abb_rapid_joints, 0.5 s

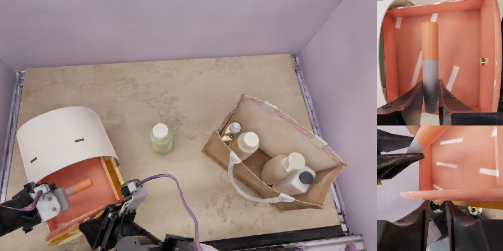R joints 78 98 66 13 19 71, 127 206 217, 49 81 -32, 21 -46 -86, 23. L joints 18 57 69 -84 41 80, 188 277 239, 43 -55 -72, -88 -43 -20, 19. Camera 139 2 852, 35 -6 -93, -2 -100 5
T_ROB_R: MoveAbsJ [78.3,98.0,66.1,12.5,19.1,71.4], vmax, fine, tool0;
T_ROB_R: g_MoveTo 22.7;
T_ROB_L: MoveAbsJ [18.2,56.7,68.9,-83.8,41.2,80.4], vmax, fine, tool0;
T_ROB_L: g_MoveTo 18.6;

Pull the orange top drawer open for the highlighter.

T_ROB_R: MoveAbsJ [78.2,98.0,66.3,12.4,19.2,71.8], vmax, fine, tool0;
T_ROB_R: g_MoveTo 0.6;
T_ROB_L: MoveAbsJ [16.1,53.7,61.3,-77.5,39.7,77.5], vmax, fine, tool0;
T_ROB_L: g_MoveTo 0.0;
